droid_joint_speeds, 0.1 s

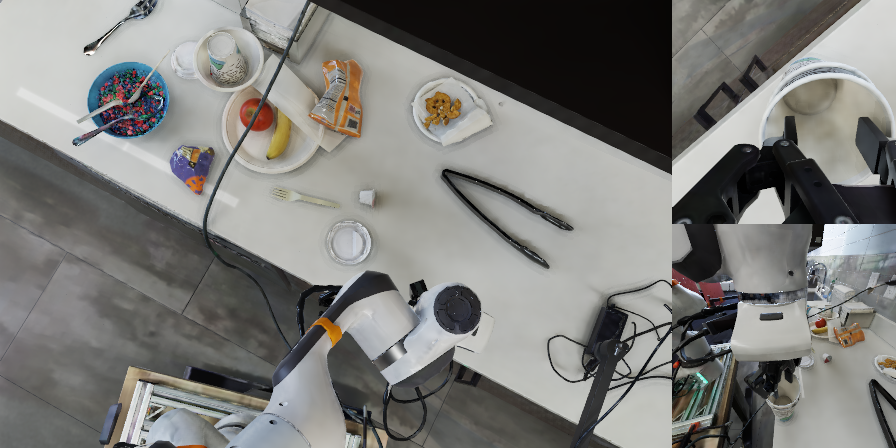R joints -27 -14 -16 -141 -4 129 17, 334 -303 139, 1 0 -100, 83 56 0, 47. Camera 230 -147 1392, 19 4 -98, 23 -97 1

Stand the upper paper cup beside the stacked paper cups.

[0.01, 0.03, -0.01, -0.02, 0.00, 0.05, 0.00, 0.47]
